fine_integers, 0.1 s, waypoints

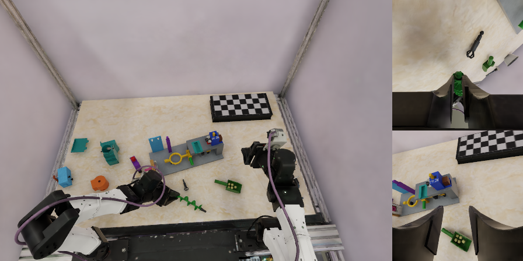R 282 -272 228, 93 20 -30, 10 -95 -30, 46. L 187 27 48, 36 -49 -80, 66 -48 59, 15. Camera -131 -43 983, 56 -3 -83, -6 -100 0
28207,-27225,22798,-23032,1320,-16396,4640,18734,2724,4807,22600,10662,1587,1541

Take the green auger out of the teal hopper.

28230,-27230,22841,-22987,1345,-16487,4662,18659,2816,2914,22607,10879,1727,0
